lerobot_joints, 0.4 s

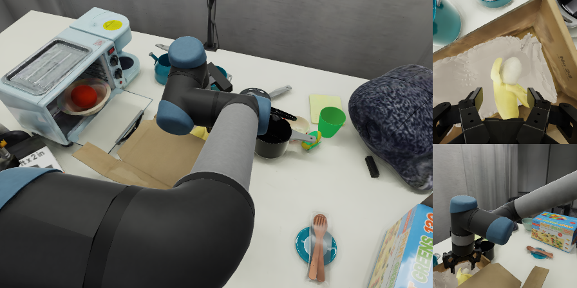R joints -170 -56 83 -130 -92 44, 708 250 111, 24 1 -97, -55 -82 -14, 61. Camera 164 -2 777, 57 22 -79, 36 -93 0
{"j1.pos": -170.1, "j2.pos": -56.2, "j3.pos": 83.2, "j4.pos": -130.4, "j5.pos": -92.0, "j6.pos": 44.0, "grip.pos": 72}

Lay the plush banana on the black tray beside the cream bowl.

{"j1.pos": -170.4, "j2.pos": -51.6, "j3.pos": 83.2, "j4.pos": -135.0, "j5.pos": -92.0, "j6.pos": 44.5, "grip.pos": 68}
